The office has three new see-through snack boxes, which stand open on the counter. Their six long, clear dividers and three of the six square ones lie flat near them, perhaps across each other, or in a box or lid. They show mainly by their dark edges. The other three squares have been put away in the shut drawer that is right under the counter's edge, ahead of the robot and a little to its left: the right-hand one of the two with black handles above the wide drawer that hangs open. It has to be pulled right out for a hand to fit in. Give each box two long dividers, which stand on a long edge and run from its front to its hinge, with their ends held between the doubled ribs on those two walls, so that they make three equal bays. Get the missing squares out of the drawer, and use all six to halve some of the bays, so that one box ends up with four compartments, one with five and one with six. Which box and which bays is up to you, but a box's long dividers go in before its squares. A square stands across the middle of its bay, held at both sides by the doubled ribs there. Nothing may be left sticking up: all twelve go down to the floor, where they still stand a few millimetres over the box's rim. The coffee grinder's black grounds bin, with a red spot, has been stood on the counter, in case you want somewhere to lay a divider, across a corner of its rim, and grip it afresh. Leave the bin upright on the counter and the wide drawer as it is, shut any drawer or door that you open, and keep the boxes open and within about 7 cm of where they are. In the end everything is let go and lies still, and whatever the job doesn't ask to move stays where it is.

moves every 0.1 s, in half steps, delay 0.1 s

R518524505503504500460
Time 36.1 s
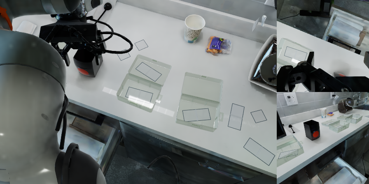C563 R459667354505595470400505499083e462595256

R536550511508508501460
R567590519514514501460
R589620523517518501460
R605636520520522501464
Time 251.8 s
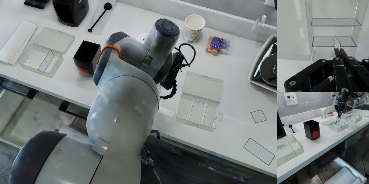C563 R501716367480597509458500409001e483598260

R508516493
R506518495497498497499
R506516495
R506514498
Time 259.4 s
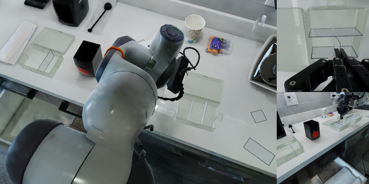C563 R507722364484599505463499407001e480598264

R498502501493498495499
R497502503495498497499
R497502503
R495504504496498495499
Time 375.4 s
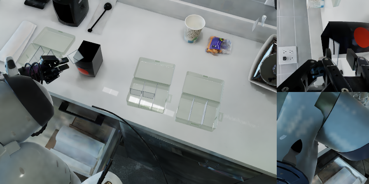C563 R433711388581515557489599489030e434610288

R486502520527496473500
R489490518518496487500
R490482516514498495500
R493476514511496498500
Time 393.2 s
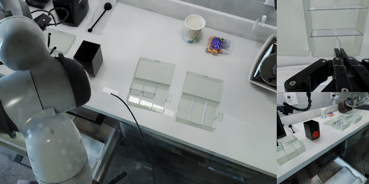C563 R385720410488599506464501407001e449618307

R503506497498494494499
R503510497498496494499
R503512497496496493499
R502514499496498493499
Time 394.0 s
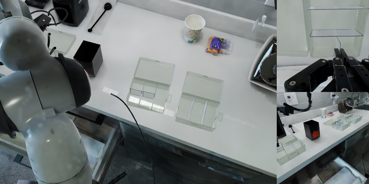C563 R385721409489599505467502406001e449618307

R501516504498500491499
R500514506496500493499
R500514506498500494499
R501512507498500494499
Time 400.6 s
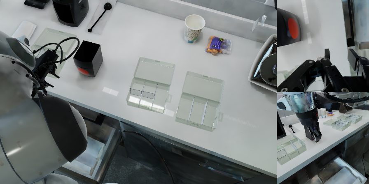C563 R423721366533593514449530419034e455598269

R604562355520514480500
R589588374521508479500
R551610415520496480500
R522622449518488484500
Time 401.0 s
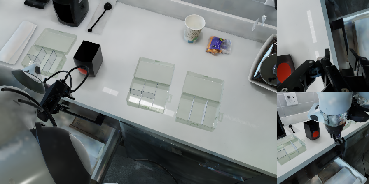C563 R437731348547586520450545426034e456596261

R496630480514482488500
R480638496509480492500
R473642502505482493500
R468642506503482495500
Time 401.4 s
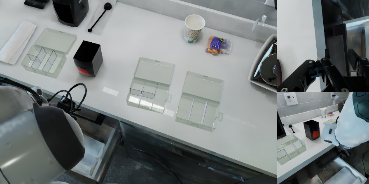C563 R438747346552578534463556426034e452599273

R468620506502486496500
R473598505500490494500
R480562502499494496500
R486534499
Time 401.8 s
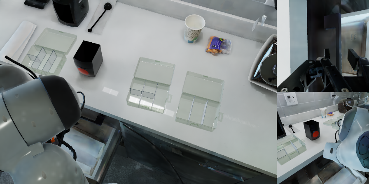C563 R435762348552576538469558425034e448605289

R493514498
R497504497
R500502494
R501502492
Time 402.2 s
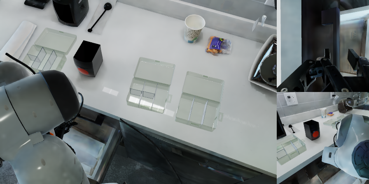C563 R434763348552576538470558425034e447608292

R501502492
R501504492
R501502492
R502502493
R502502493
R502500496
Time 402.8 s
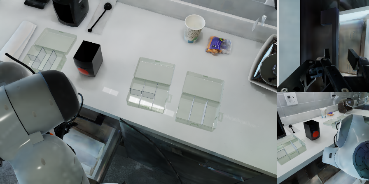C563 R434764348552576538470558424034e447608292

hold
hold
R507510508
R515522514
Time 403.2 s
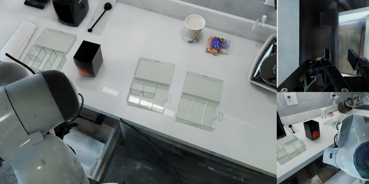C563 R434764347552576538470558424034e447608293

R523536517
R530546522
R531552526
R528554529
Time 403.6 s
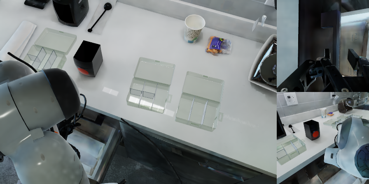C563 R438768349552575540472559425034e447610296

R524552530
R521550527497504505500
R511538522497504505490
R505528514497502505490
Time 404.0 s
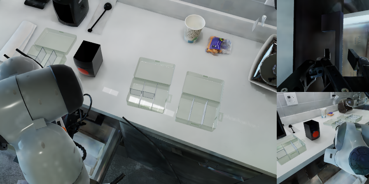C563 R442773352553575540472560425031e447613301

R499518511497502505493
R497512508
R498510510
R498510510
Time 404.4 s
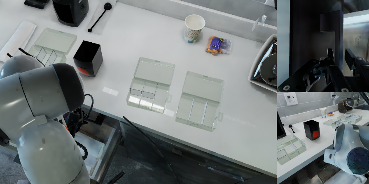C563 R442774352553575539471559425024e447615303

R499510508
R501508504
R501506502
hold
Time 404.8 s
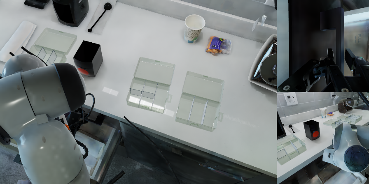C563 R442775353552577538469558425024e447615303

R494500487
R489498475
R483496456
R477494440
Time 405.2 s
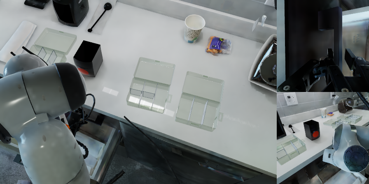C563 R441776352551577538469557424024e447615304

R470494420
R464494401
R458494388
R455494382
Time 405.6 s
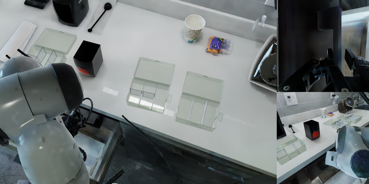C563 R439776346551577538470558424024e445615302

R458494388
R463494397
R469490413502502499510
R477484425502502499510
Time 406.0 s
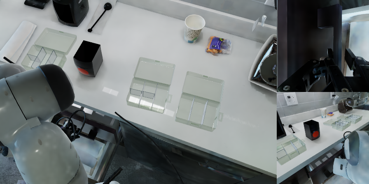C563 R433777333550578538470557424027e442614299

R478468439503502497507
R482454452
R472430453
R466410452502500496500
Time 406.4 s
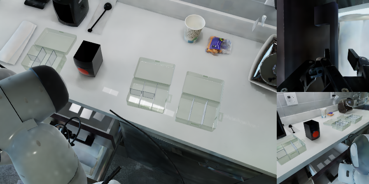C563 R428775327550578536468556424034e440611295

R484386466487498501518
R508370482474496507518
R540364513461496513515
R567364537453496520507
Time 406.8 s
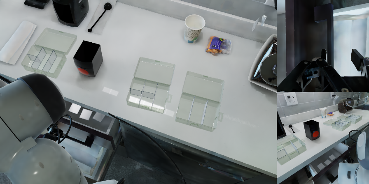C563 R423763324548584525466545417052e445604283

R574394554450496522500
R572426564447496525500e549476438
R554456556453496522500
R535480546461496519500
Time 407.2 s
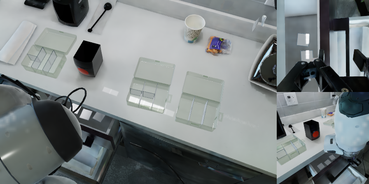C563 R434749335538592504462520410052e453598271

R513496521474496510500
R502502499483496502500
R495504483487498498500
R497502479490500498500
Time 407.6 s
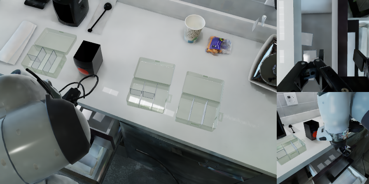C563 R436749340533594498463511408052e455598273

R497498479492500497500
R497496479492500497500
R495494483493500498500
R495496488
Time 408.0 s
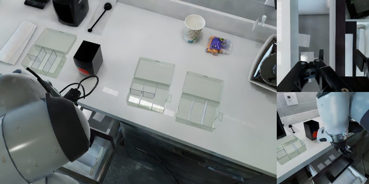C563 R436749338534594495463508408052e455599274

R498496494
R500496497
hold
hold
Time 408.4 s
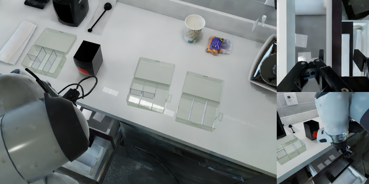C563 R435749337534594494463507407052e454599274

R501512502
R501526502498500501500
R501540502
R501552502496500501500
R501556507
R501556513
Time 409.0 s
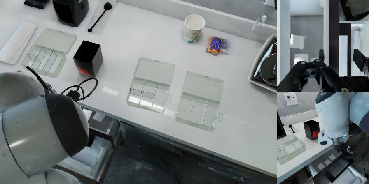C563 R435753335535593491464504407052e454600277

R500544516
R500532516
R496522501503502503500
R489516488
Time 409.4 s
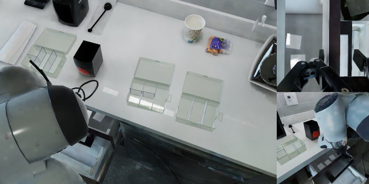C563 R435757335535593489464503407052e453601281

R485514473501502504500
R480514459500502506500
R477512446500504506480
R474510440500504506480
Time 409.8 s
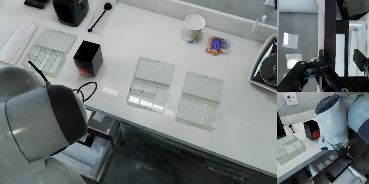C563 R434757333534593488464501407049e452601281

R469510419501504504483
R463510400501502504492
R461510388
R463508388504502505500
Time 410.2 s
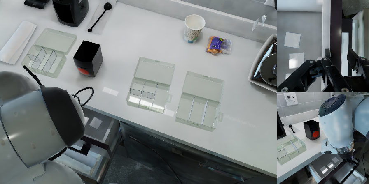C563 R429757324534593486464499407032e451600278

R467508399505504503500
R473506412507504505500
R481506429507504505500
R487506445507504505500
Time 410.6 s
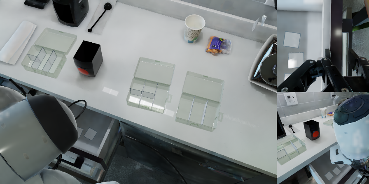C563 R424758311534593486465499406032e450599273

R490504455507504505500
R491504460505506503500
R496504469507506502500
R499504477507504502500
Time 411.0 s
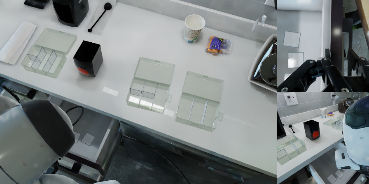C563 R422758307534593486465499406032e450598270

R501504483507504502500
R502504485505504503500
R502504485505504503516
R502504485505504503516
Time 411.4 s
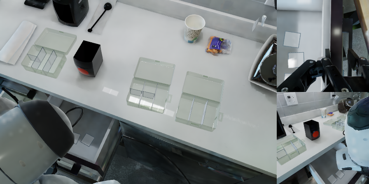C563 R422758306533593486464499407035e450598269

R501504486505504503513
R500500497506502500500
hold
hold
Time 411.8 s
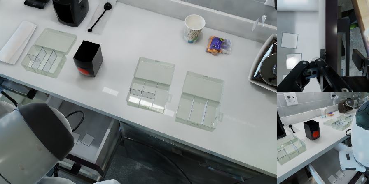C563 R423758304532594488463501407049e450598268

hold
hold
hold
hold
hold
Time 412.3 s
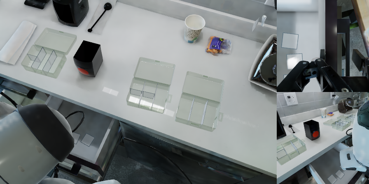C563 R423758304532594488463501407049e450598267

R501474504
R501448507
R505430517503518503519
R508420527507536505519
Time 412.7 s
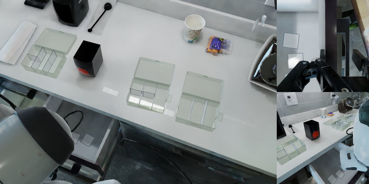C563 R422755305532594488460502408052e452597263

R513436539512556508516
R518458545515570508508
R522478547515582508500
R524492546514586509500
